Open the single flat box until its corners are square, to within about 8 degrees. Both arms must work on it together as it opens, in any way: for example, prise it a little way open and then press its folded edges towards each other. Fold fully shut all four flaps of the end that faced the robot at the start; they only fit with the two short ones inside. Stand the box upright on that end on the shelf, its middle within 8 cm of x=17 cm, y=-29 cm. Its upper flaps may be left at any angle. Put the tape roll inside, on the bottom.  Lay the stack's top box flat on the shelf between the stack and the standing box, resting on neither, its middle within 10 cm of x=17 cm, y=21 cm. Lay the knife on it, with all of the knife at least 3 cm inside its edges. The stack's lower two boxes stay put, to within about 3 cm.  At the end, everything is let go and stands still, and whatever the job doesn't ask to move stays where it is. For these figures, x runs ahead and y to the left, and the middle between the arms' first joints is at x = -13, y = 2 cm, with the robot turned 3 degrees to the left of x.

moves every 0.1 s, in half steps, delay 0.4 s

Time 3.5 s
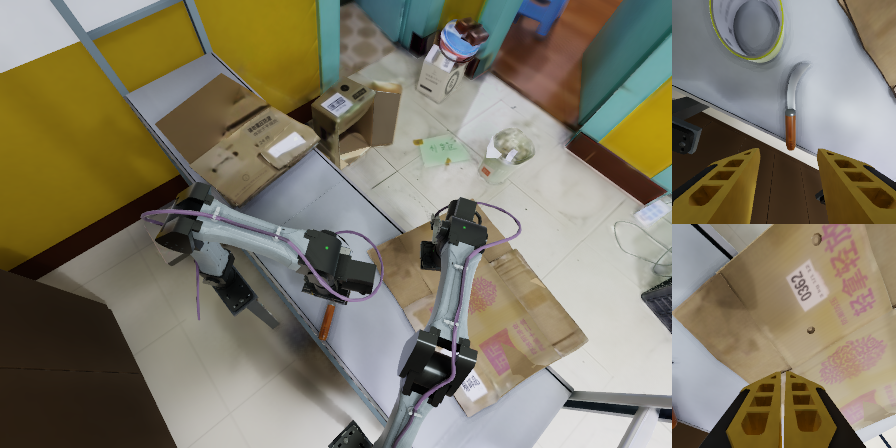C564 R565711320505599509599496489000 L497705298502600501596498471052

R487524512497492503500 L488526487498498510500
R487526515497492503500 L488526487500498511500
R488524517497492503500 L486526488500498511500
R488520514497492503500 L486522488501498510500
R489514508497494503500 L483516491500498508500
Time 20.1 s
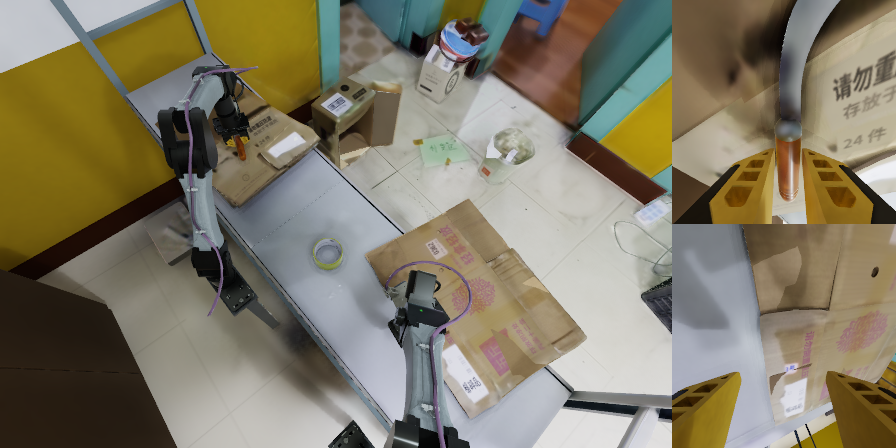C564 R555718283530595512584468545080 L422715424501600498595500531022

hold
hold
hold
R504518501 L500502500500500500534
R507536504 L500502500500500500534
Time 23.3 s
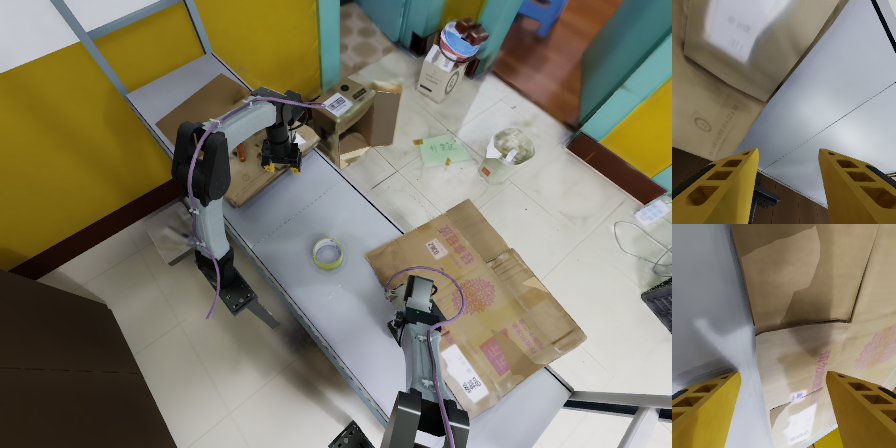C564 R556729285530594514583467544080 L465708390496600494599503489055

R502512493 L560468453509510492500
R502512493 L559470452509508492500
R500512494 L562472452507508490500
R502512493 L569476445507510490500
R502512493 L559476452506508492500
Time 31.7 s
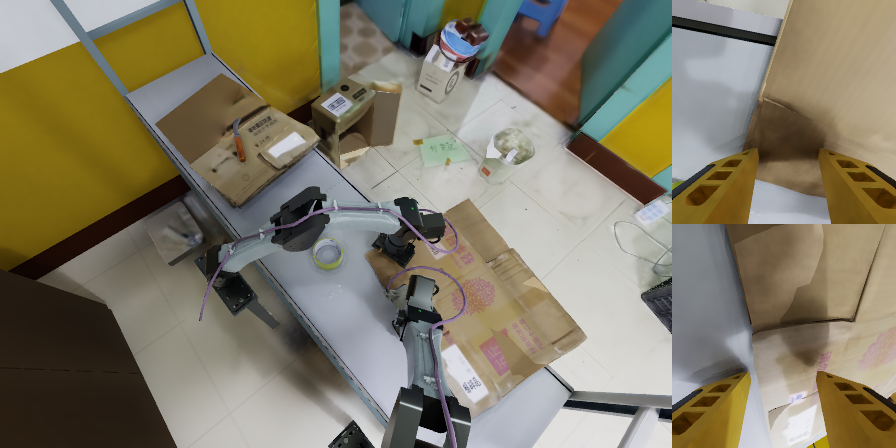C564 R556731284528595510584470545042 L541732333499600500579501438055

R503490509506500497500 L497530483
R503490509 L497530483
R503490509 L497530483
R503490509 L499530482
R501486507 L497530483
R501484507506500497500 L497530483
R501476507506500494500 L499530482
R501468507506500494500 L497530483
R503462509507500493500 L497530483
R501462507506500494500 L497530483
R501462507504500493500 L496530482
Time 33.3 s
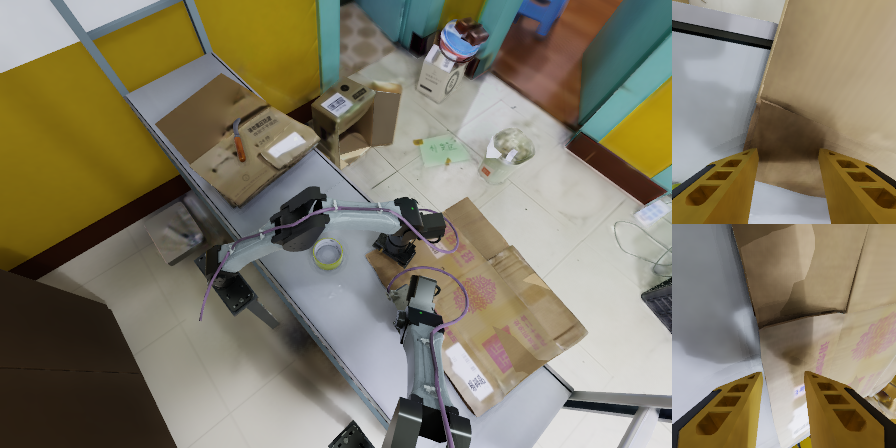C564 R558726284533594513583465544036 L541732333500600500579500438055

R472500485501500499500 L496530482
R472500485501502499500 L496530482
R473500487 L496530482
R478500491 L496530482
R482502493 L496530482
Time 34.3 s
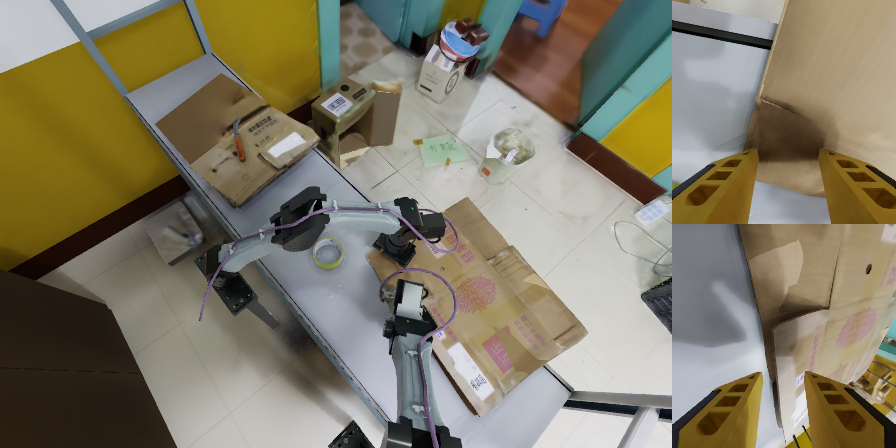C564 R555722283542589517579455542036 L541732333500600500579500438055

R487504493 L496530482
R492504491 L496530482
R492506491 L496530482
R493504493 L496530482
R496504496 L496530482
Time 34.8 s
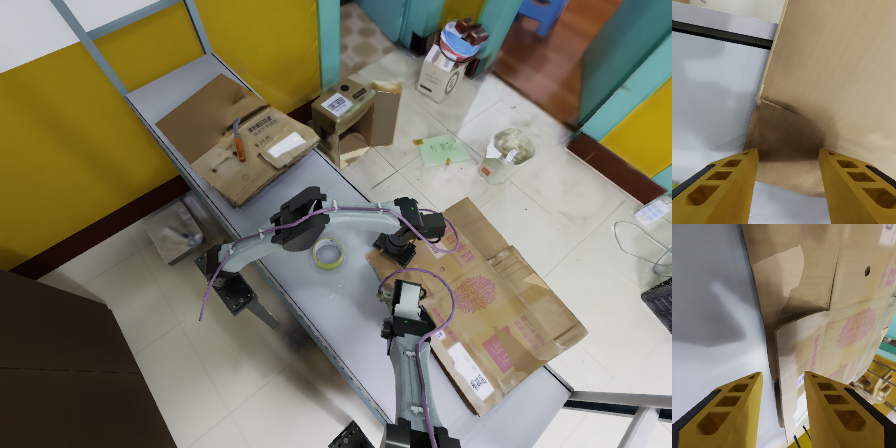C564 R554722283542589518579455541036 L541732333500600500579500438055

L496530482
L496530482
L496530482
L496530482
R504520504504496493500 L496530482
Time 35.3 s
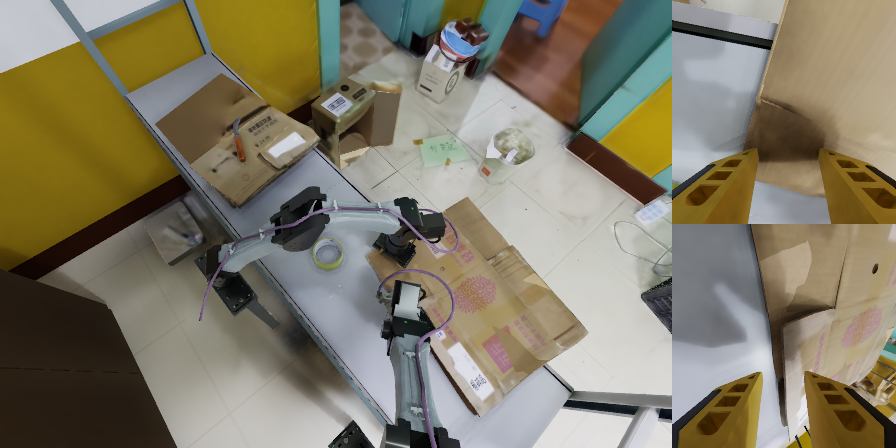C564 R553722282540590517580457542036 L541732333500600500579500438055

R506542509507494487500 L496530482
R519538517507494485500 L496530482
R536520537510496482500 L496530482
R547496546510498485500 L496530482
R549484539507498487500 L496530482
R552470536506500489500 L496530482
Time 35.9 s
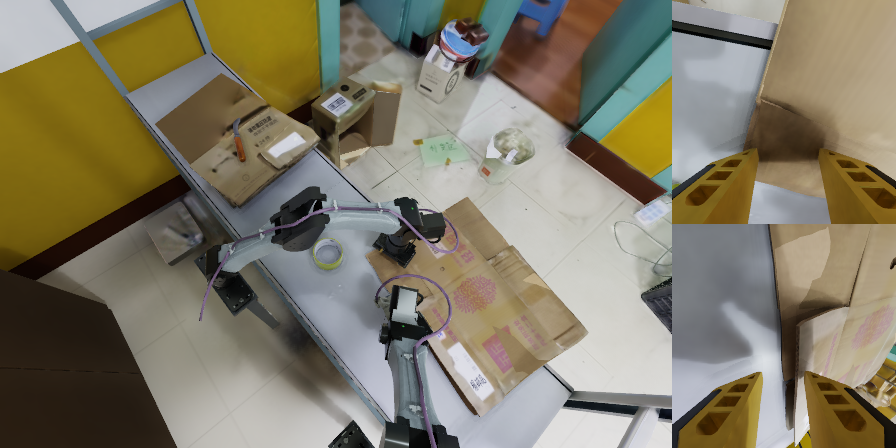C564 R552726280540590517579457543036 L541732333500600500579500438055

R552458542506500489500 L496530482
R552460542504500490500 L496530482
R553466535500500492500 L496530482
R550476529500500494500 L496530482
R545482529 L496530482
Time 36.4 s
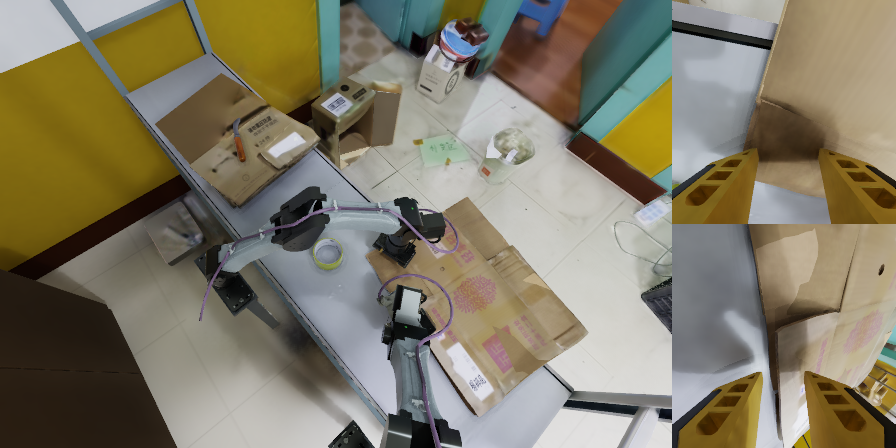C564 R557725284543588522576452543036 L541732333500600500579500438055

R538490525 L496530482
R532496522 L496530482
R532496522 L496530482497498506500
R528498520 L496530482
R524500519 L495530483497498506500
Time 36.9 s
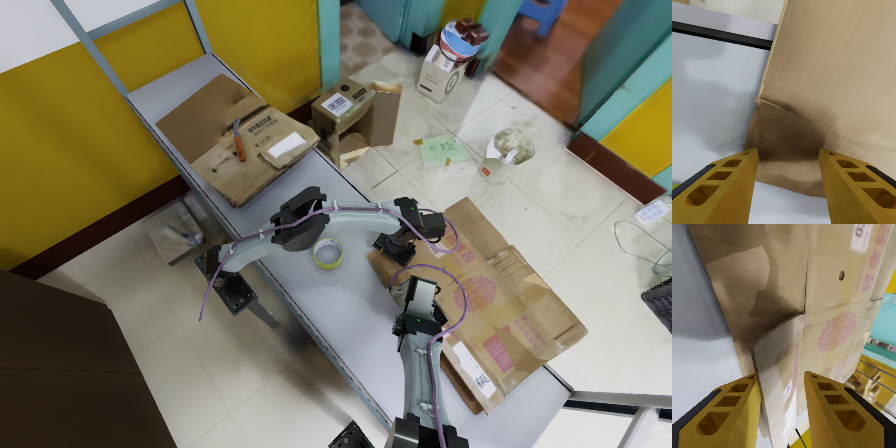C564 R562719288545586523576450542036 L541732333500600500579500439055

R519502517 L496530482
R518504516 L496530482
R515502513 L496530482
R510500507 L496530482
R507496507 L496528482
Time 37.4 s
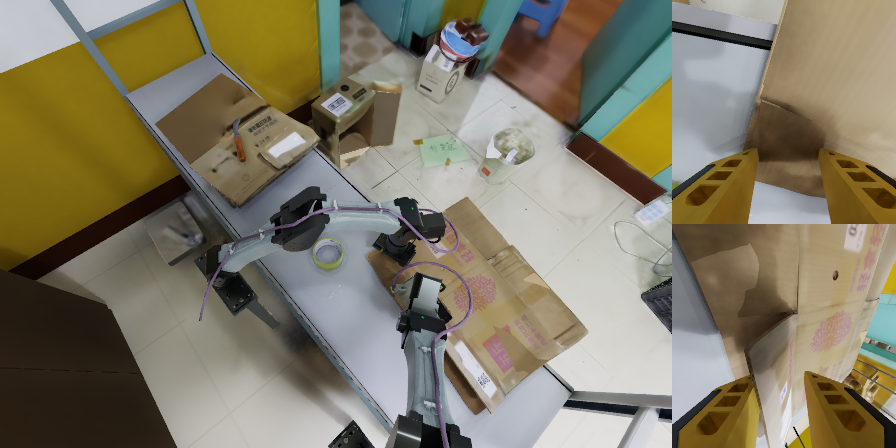C564 R564719289545587522575450543036 L541732333500600500579500439055

R503498506 L496530482
R503498506 L496530482
L496530482
L495530483497498506500
L495530483
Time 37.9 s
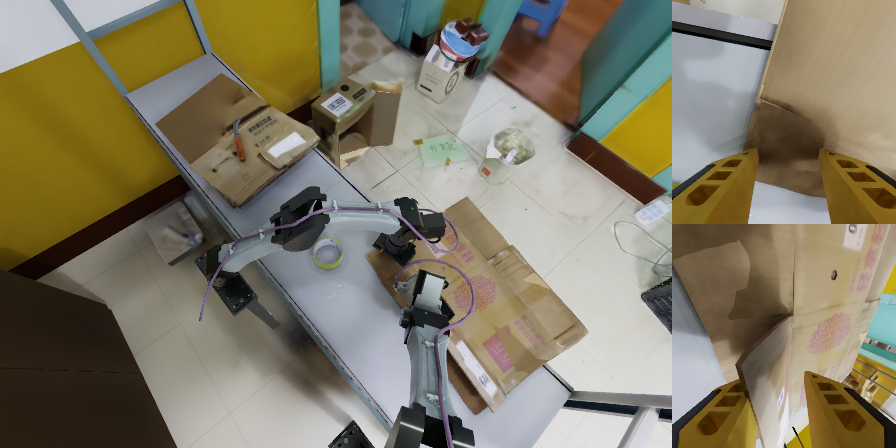C564 R566719290545587522575450543036 L541732333500600500579500439055

L495530483497498506500
L496530482497498506500
R501498501501502499464 L496530482
R501498501501502499464 L495530483
R501498501501502499488 L495530483497498506500
R487510493 L496530482497498506500
R489510494 L496530482497498506500
R489510494 L495530483497498506500
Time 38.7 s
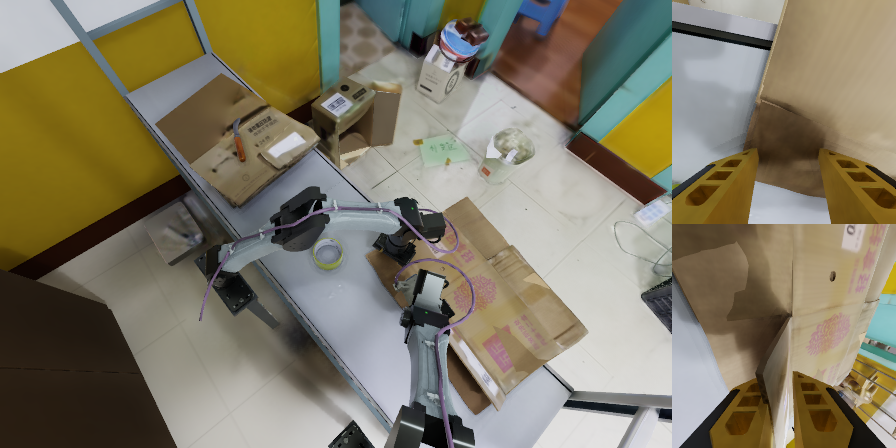C564 R568718291548585523574447542003 L541732333500600500579500439055

R490510493 L495530483497498506500
R492508491 L495530483497498506500
R494508491 L496500487497498506500
R494508491 L496470490497498506500
R493508493 L500464492
R490514479493500504499 L497440494499502501500
R488518467489496505499 L494422494499506501500
R483524447484492507499 L490432487499522499500
R477528427481488507499 L489446480499536493500
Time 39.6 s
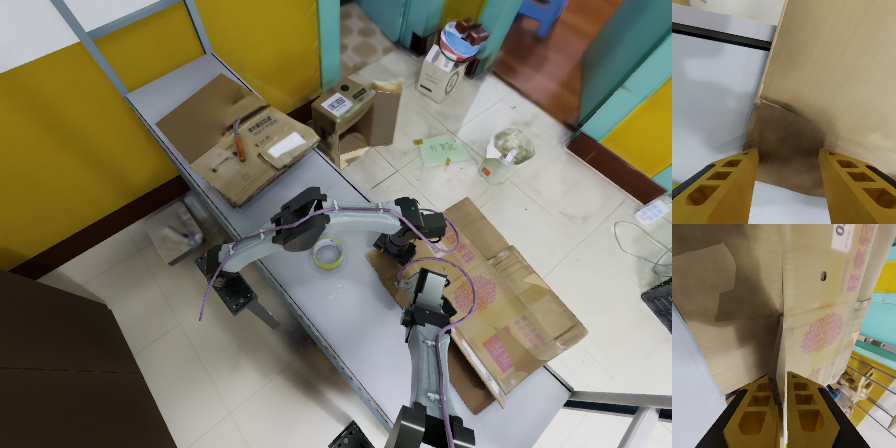C564 R568718291548585523574447541003 L542731333500600500579500439055

R470528415480482508499 L481464474500546492500
R469528405479478510499 L489456472499552484500
R472526402479474510499 L512438472499554470500
R473528401479472510499 L526430469499558465500
R471528400480472508499 L525434465496558465500
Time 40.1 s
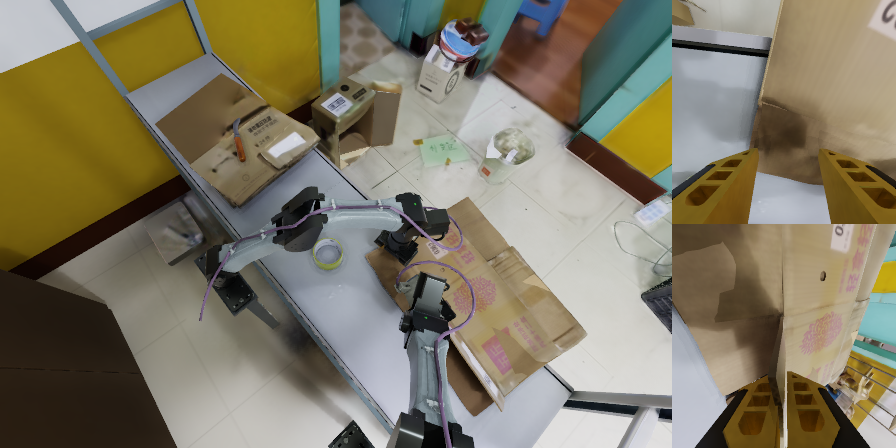C564 R566718288548584525573446542003 L538729332495600500571503430055

R469528402480470508499 L526440461498560466500
R468528406479472507499 L523446461496560467500
R468528412479472507499 L523446458494560467500
R469528419479474507499 L523442455494560467500
R470528423480476508499 L525440457492560466500
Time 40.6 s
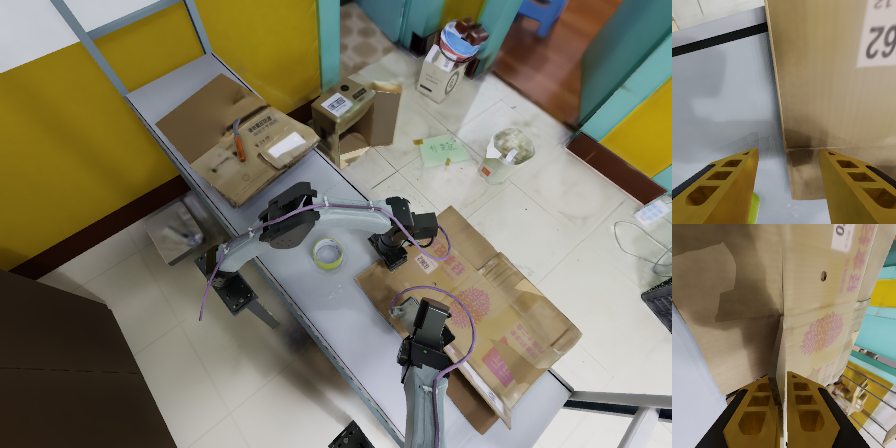C564 R563718276543585531568447551003 L535729331502600501546500411055

R476524437483478505499 L525438454492560466500
R480522450484482504499 L523440452492560466500
R484518466487486504499 L523442452492560466500
R488514476489488503499 L522442451491562467500
R490510481493490501499 L522442451491562467500
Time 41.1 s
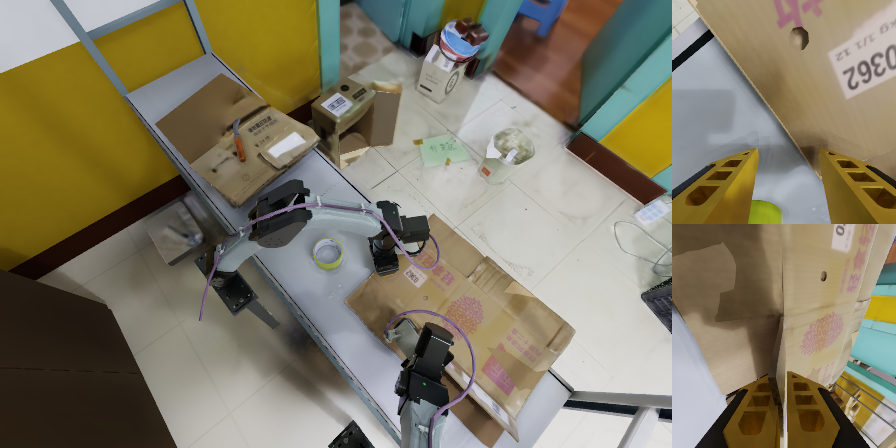C564 R560717267539585536562447558003 L534730329509600497514496401055

R492506486494490500499 L522440451491562467500
R492506486494490500499 L521440449491562467500
R492506486494490500499 L521440449489562466500
R492506486493490501499 L519440451489562466500
R492508486493490501499 L518440449489562466500
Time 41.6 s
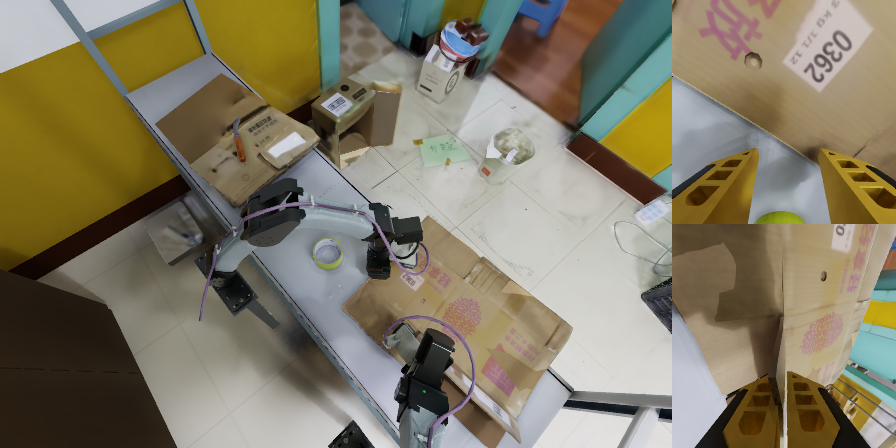C564 R560718266539585536560447560003 L533730325515599491481494402055

R492508486493490501499 L521440455491546470500
R492506486494490500499 L519440456491546470500
R493506487494492500499 L518440455489548469500
R495506489496494501499 L515440458489540472500
R496506493 L519438462489528477500
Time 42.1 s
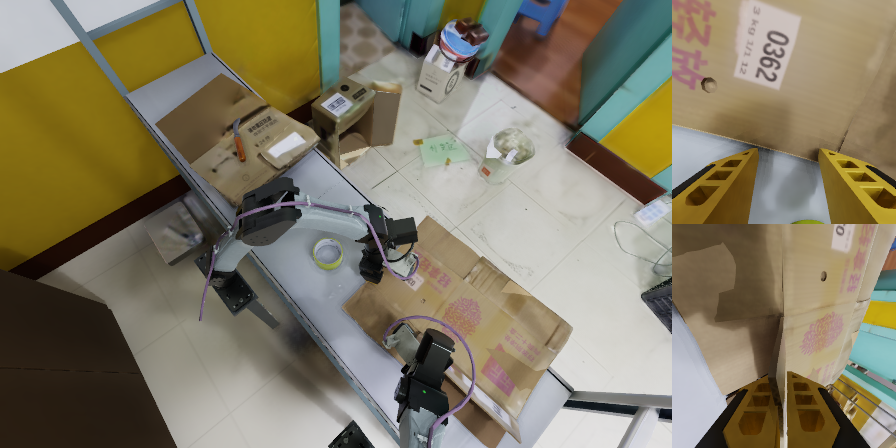C564 R560718266539585536560447560003 L532730322518597484450495413055

R496506493 L522438468490518479500
R496506493 L522438471489512480500
R496506493 L522438471489510480500
R497506494 L522438471488508481500
R497504494 L520444475490506484500
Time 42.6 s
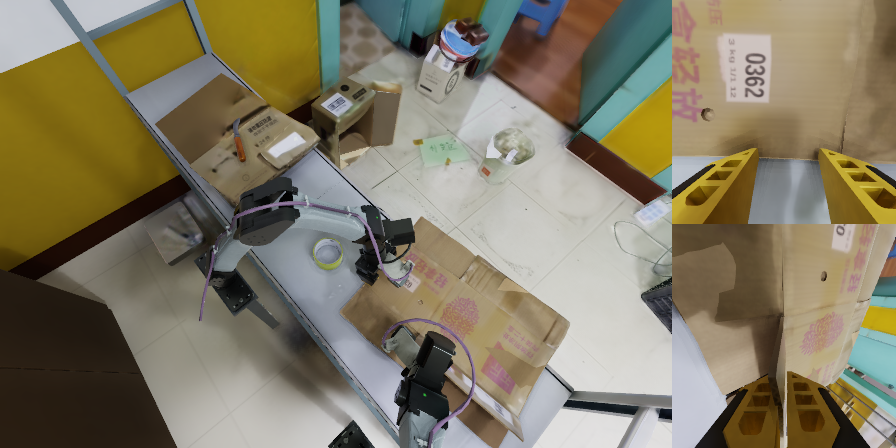C564 R559718265537585537557447563003 L532731320519596480436497424055

R497504494 L516460479493504487500
R497504494 L512480486496502493500
R497504494 L509492494
R497504494 L506498500
R497504494 L506498503
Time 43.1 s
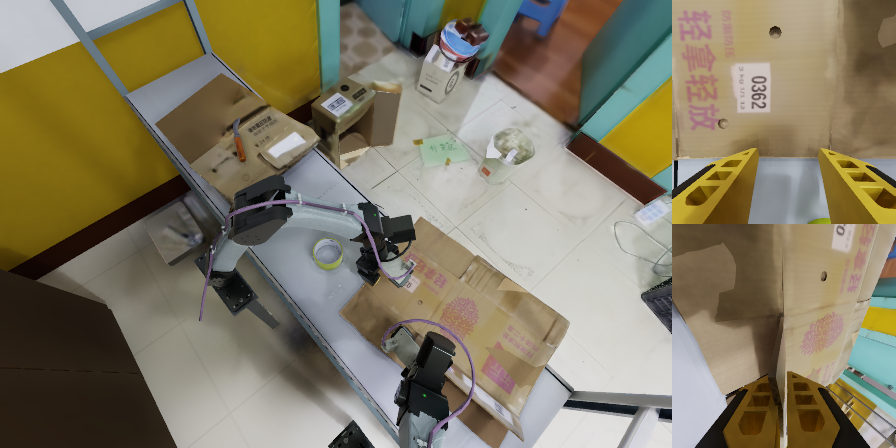C564 R559718265537585537557447563003 L533724317525594475433498426055

R497504494 L504498504
R499504496 L504498504
R499504496 L504500504
R499504496 L503500503
R499504496
R499504496 L500502503
R499504496 L500502503
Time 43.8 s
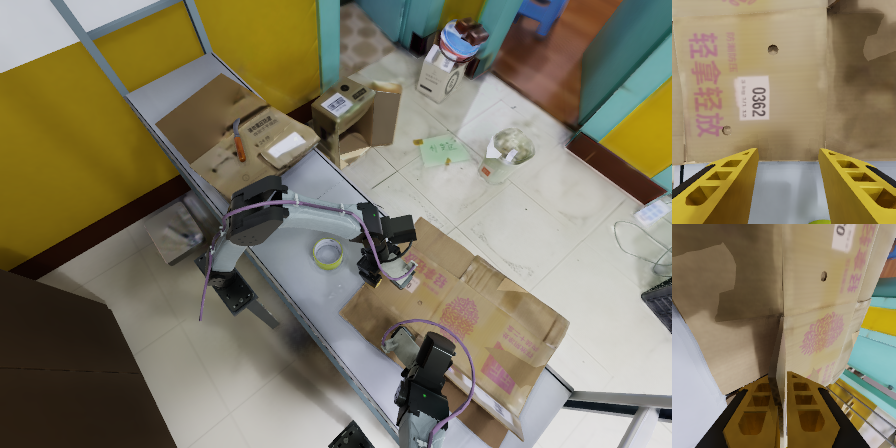C564 R559718265537585537557447563003 L534723316526593474432499427055

R499504496 L500502503
R499504496 L497504503
R499504496 L497504503
R499504496 L497504503
R499504496 L499522501
R499504496 L501536499
R499504496 L500546497
R499504496 L494556497
R499504496 L487566496500500508500
R499504496 L482572493498500513500
R499504496 L480572494500500514500
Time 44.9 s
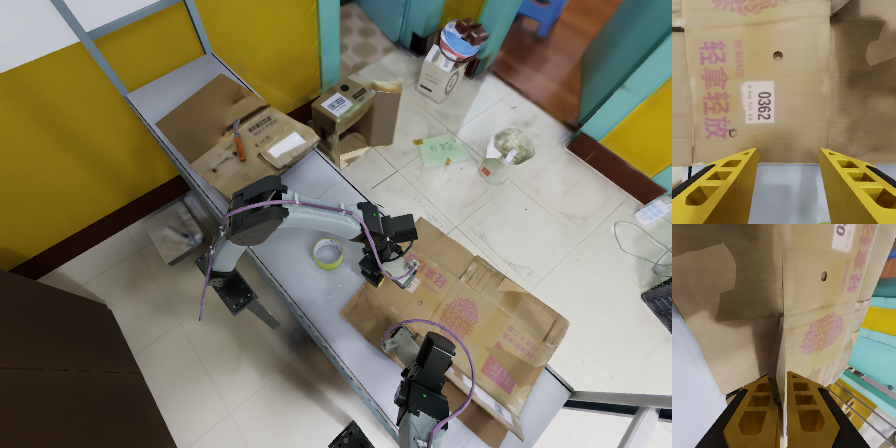C564 R559718265537585537557447563003 L537722316530592474432502427055

R499504496 L479566493500500514500
R499504496 L476564492500500514500
R497504497 L476566492498500513500
R497504497 L475568494500500514500
R499504496 L475564494500500514500
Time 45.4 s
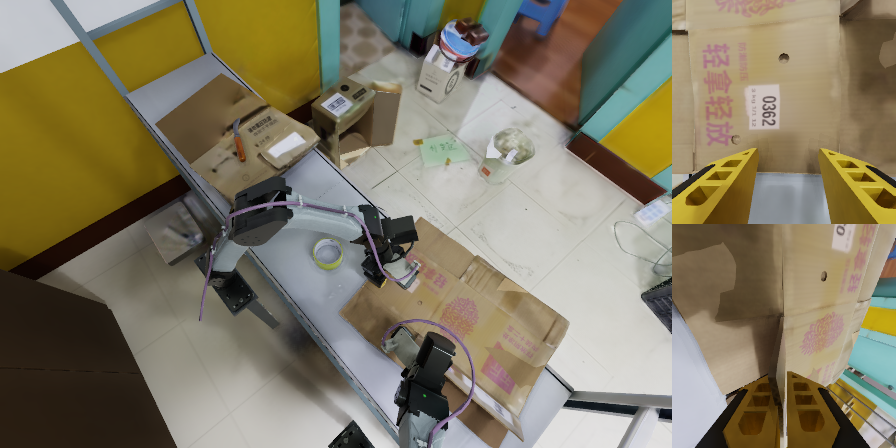C564 R559718265537585537557447563003 L538725316532591474432503427055

R499504496 L476556492500500514500
R497504497 L475552494498500513500
R499504496 L475550494500500514500
R500504497 L473552492500500514500
R500504497 L476544492500500511500
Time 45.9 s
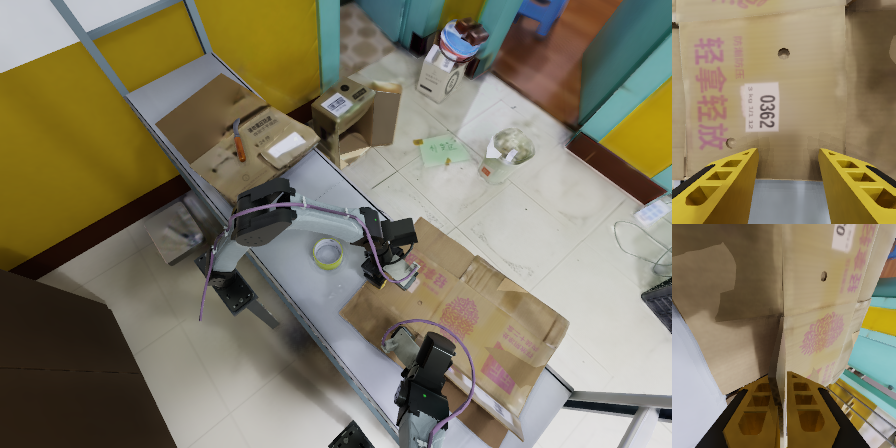C564 R559718265537585537557447563003 L539727316532591474432503427055

R499502499 L485528495500500508500
R499502499 L492514500
L492514500
L492512500
L492512500
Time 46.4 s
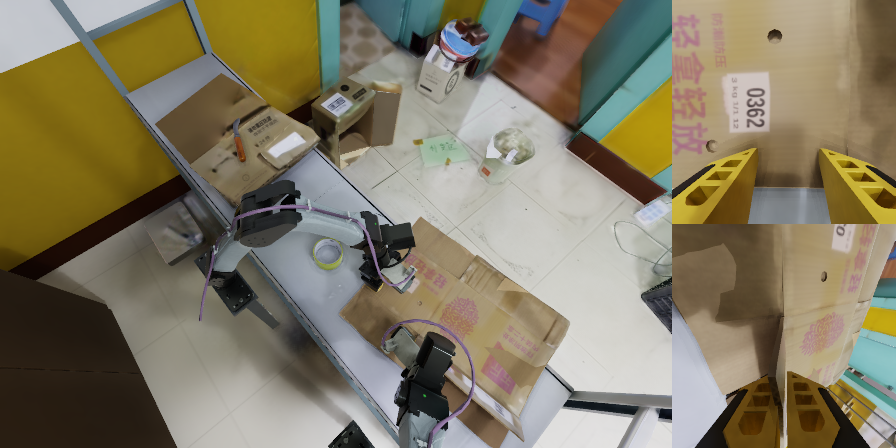C564 R559718265537585537557448563003 L537732316529592474432500427055

L492512500
L492512500
L492512500
L492512500
L492512500
L492512500
R499494499 L494508500500500503500
R499486499501502504499 L499504501499500501500
R497476500503502506499 L499502501496500499500
R496466501504500507499 L499500501494500497500
R496452507508500509499 L497498503493500496500
R495438515513498507499 L494494506492500494500
R497424525514496503499 L491492508493498493500
R499410537517494500499 L488488511493498493500
R503398550523490495499 L490484515493494493500
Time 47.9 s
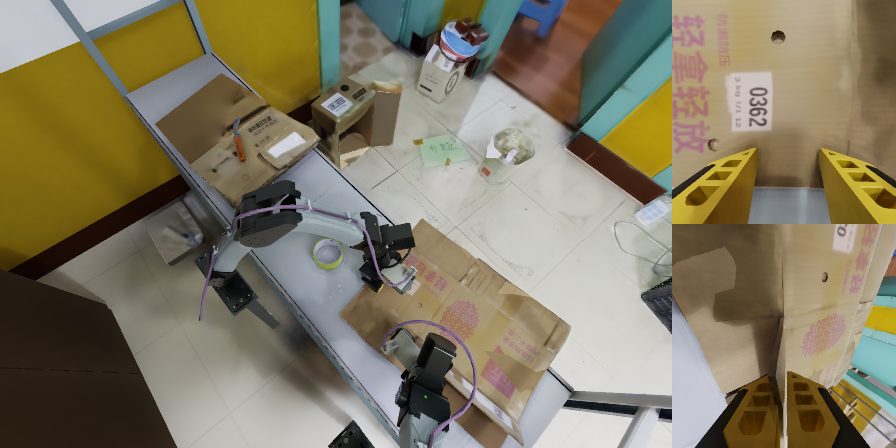C564 R558717263535587534560451563003 L537732314530591471431500427055

R509388561526486489499 L490482521493492493500
R516394568530484485499 L492482524496492496500
R518390574533484482499 L492482527496490496500
R520392575534482481499 L492482527496488496500
R520390578536482479499 L491482528496488496500
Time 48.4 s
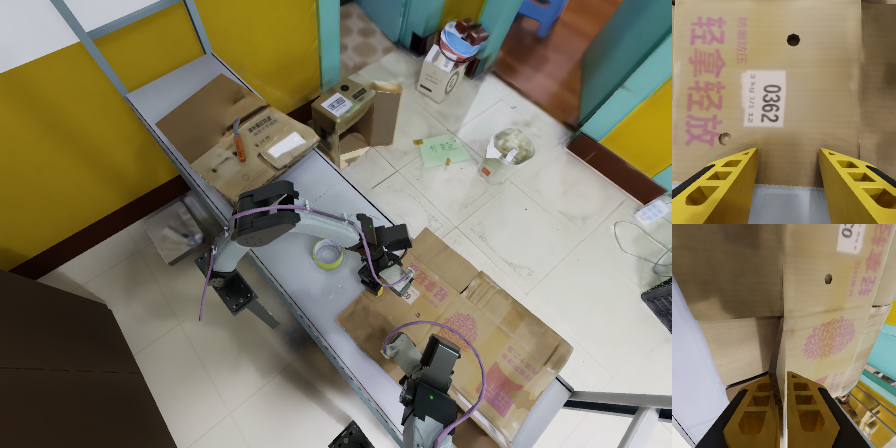C564 R555715258527593525568463564003 L537732311535587465430499429055

R520396578537482478499 L492482530497488497500
R521398580537480478499 L492482530499488499500
R520396581537480478499 L491480528499488499500
R520392584537480478499 L490480530499488499500
R518392585539478477499 L490480530499488499500
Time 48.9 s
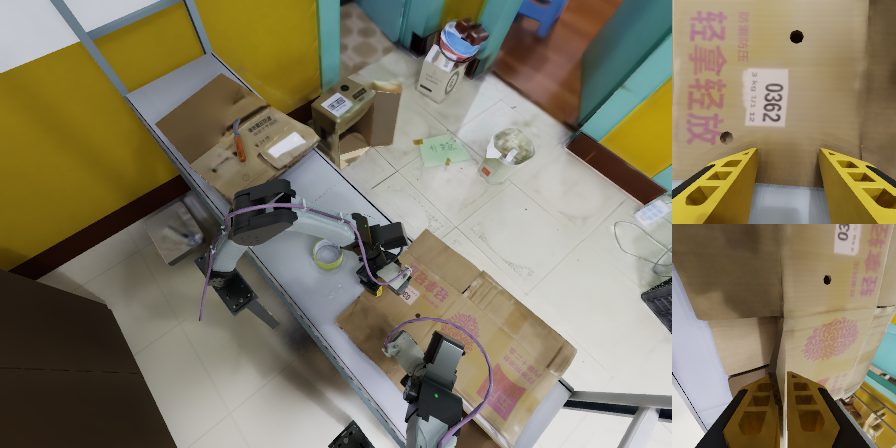C564 R554710258525594524568465564003 L537731311538584462430499428055

R518394585539478477499 L492480530500488497500
R518400585539478477499 L492480530501488499500
R520402587539478477499 L492480530503490500500
R521406585540478475499 L492482530503490500500
R521408585540478475499 L494482525503492500500
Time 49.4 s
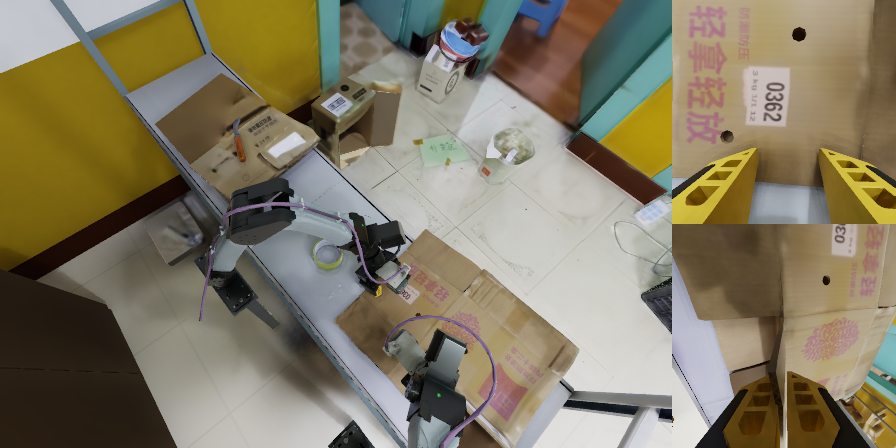C564 R554707258524594523569466564003 L537730311541582460432499427055

R522410587540478475499 L497480520503494500500
R522410587540480475499 L500480514
R527412585541480474499 L503478506
R527422580540484475499 L506480500
R527436571536488479499 L510482496499502493500
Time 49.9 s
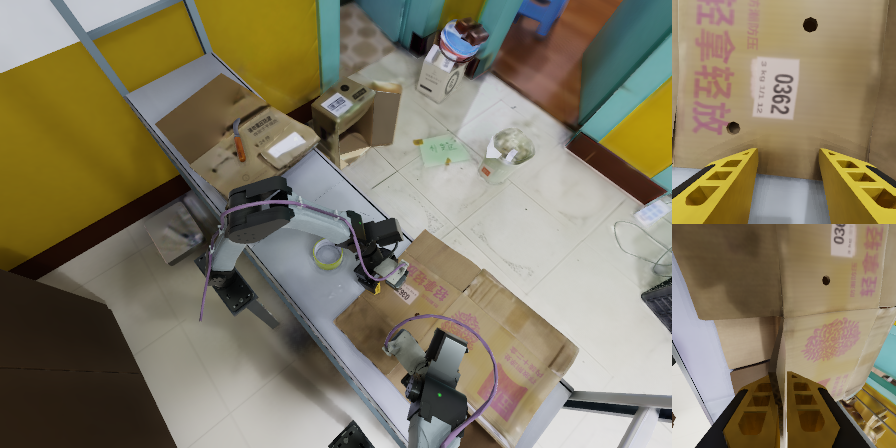C564 R553706258523595523568468565003 L535731314541583462435498424055

R526452564531494484499 L511486495499502493500
R524464560529498486499 L510488493499502493500
R523470553527500488499 L510490493497504494500
R523472550526502489499 L509492492497504494500
R522474546524504491499 L509494492497504494500
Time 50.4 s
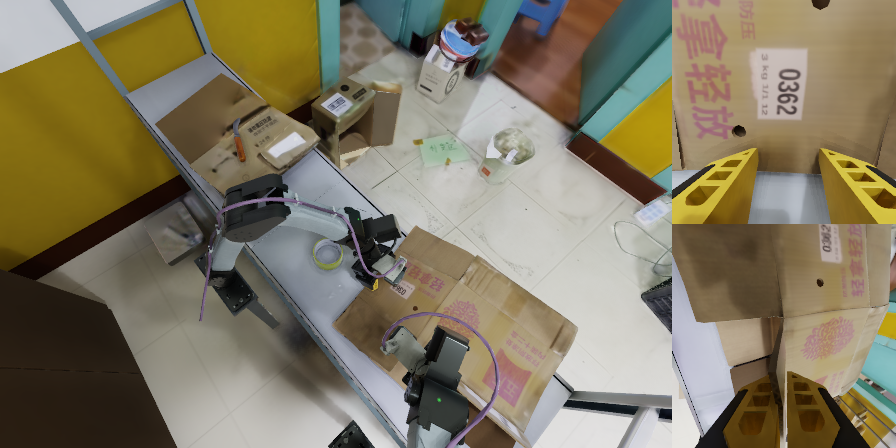C564 R554699262526592530560460569003 L534730316540584465436498423055

R520476544523504492499 L509494492497504494500
R519478540521504493499 L507494493
R516480534519504493499 L506496492
R515482530517506495499 L503498492
R512486524514506497499 L502498493
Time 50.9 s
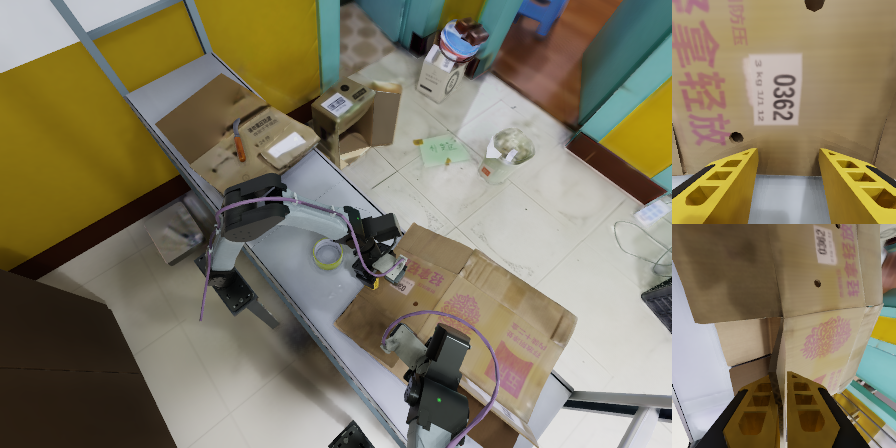C564 R554698264527590533558457569003 L534729316541584465437499423055

R510490519510506499499 L500500494
R507492513508504500499 L497502494
R507494510506504500499 L497502497
R506496509506504500499 L497504497
R504496507 L496504499
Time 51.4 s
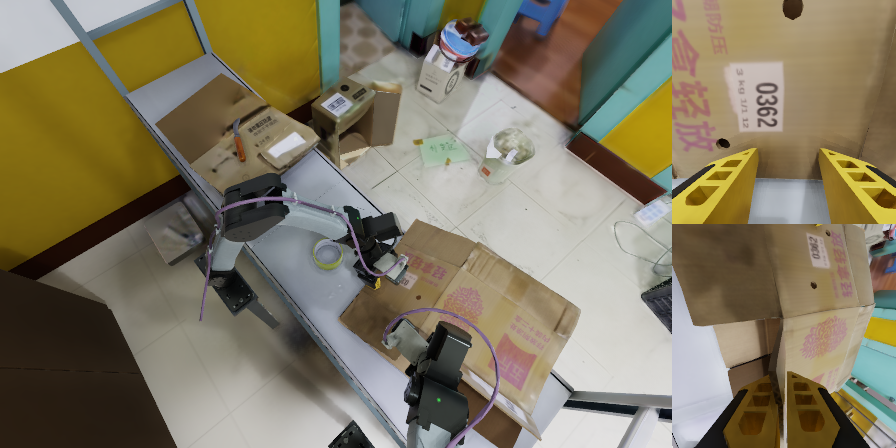C564 R556697267529588538557452567003 L536728316543583464436500423055

R504498504 L496504499
R504498504 L496504499
R504498504 L496504499
R503498503 L496504499
L496504499
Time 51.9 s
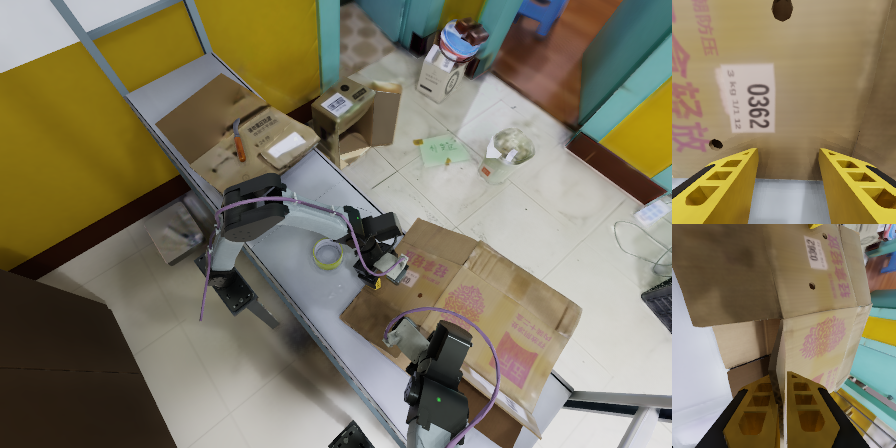C564 R556696268530587540557451566003 L536728316543582464436500423055

L496504499
L496504499
R497486508501500501499 L496500499497498500500
R496472513501498501499 L496498499496496496500
R491462517501496501499 L493496498493492493500
R487456515500492500499 L489496497490490493500
R479462510496490501499 L487498498489488491500
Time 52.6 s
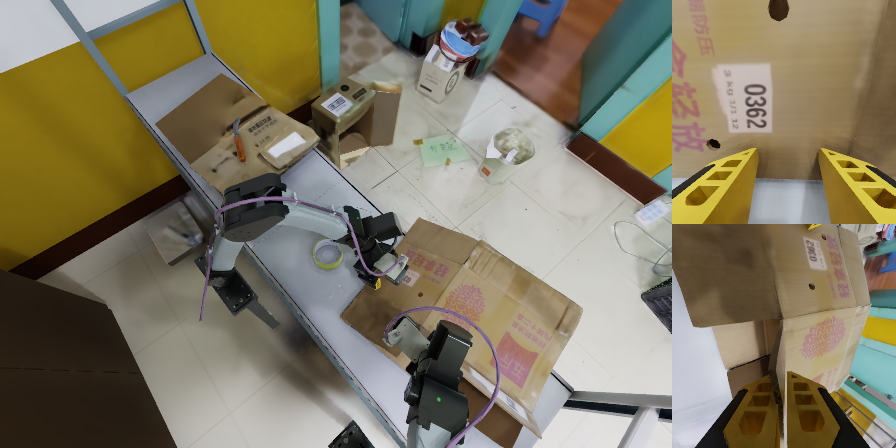C564 R556696268530587540557450565003 L536728316543582464436500423055

R473470504491488503499 L491496503489488491500
R470480498487488504499 L494494506489486488500
R469480499487488504499 L494494506489486488500
R468482498486486503499 L493494504489486488500
R466486497486486503499 L493492504489488488500
